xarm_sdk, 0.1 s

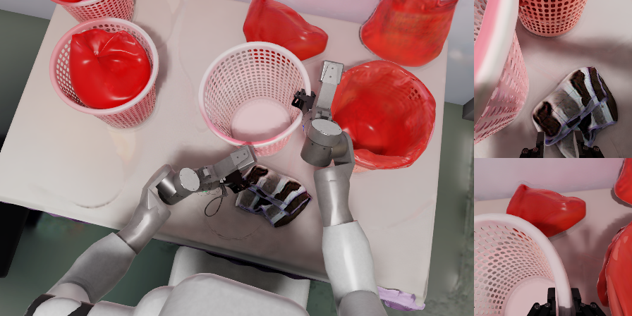R 611 -74 312, 73 14 -67, 4 -98 -17, 17. L 399 39 187, 38 -57 -73, -83 -56 0, 34. Camera 109 5 1355, 27 6 -96, 21 -98 0
right.set_servo_cartesian([611.2, -73.9, 312.4, -165.5, -46.1, -8.5])
right.set_gripper_position(211)
left.set_servo_cartesian([399.0, 39.0, 187.3, 179.8, -43.1, -56.1])
left.set_gripper_position(408)

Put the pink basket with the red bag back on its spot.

right.set_servo_cartesian([611.0, -74.0, 312.5, -165.5, -46.1, -8.5])
right.set_gripper_position(0)
left.set_servo_cartesian([406.9, 60.1, 188.2, 180.1, -42.7, -55.2])
left.set_gripper_position(428)
